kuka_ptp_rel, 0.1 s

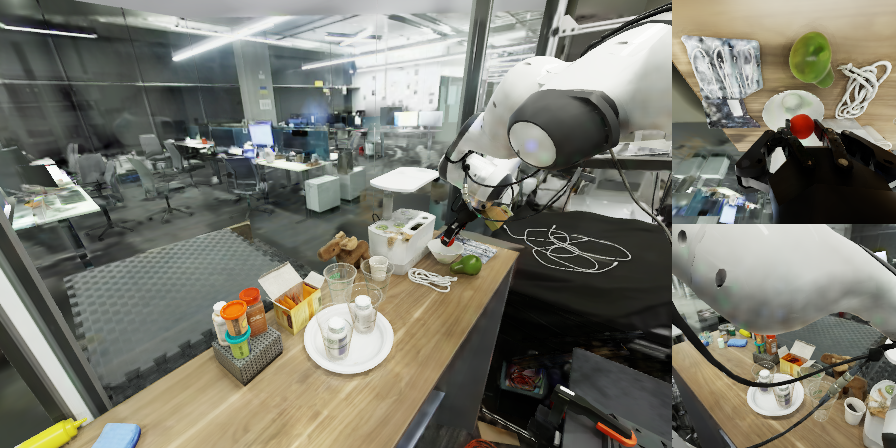R joints -13 59 -38 -86 74 136 -87, 582 -492 91, 39 -2 -92, 2 100 -1, 39. Camera 267 383 541, 64 -66 -40, -73 -68 -5

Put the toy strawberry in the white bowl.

PTP_REL {A1 -0.64, A2 1.02, A3 0.34, A4 1.17, A5 0.51, A6 0.12, A7 -0.23}
GRIP(0.2)
